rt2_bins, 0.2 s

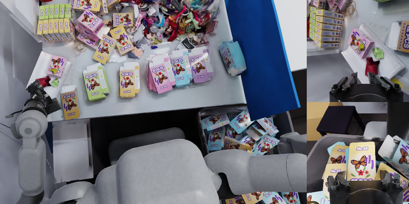R -86 -356 20, -36 42 -83, 92 29 -25, 78. L 476 379 74, 70 12 -71, -70 -12 -71, 24. Camera 109 -29 1145, 17 -4 -98, -21 -98 0

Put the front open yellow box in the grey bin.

0 128 129 159 129 128 128 30 128 128 128 128 128 128 185
